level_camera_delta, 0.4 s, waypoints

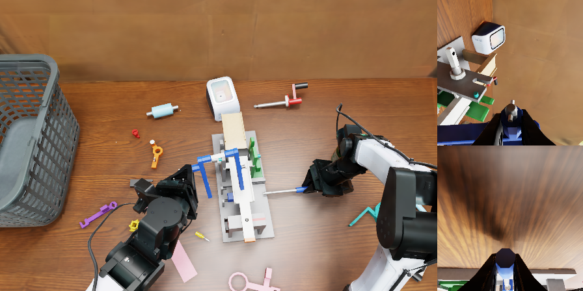R 246 834 313, -45 89 -4, 10 0 -100, 14. L -75 625 273, 22 30 93, -15 -93 34, 16. Camera 866, -1 88 48, 100 1 0

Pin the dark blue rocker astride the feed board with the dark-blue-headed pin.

R500500500500500500486 L548480516521511511484
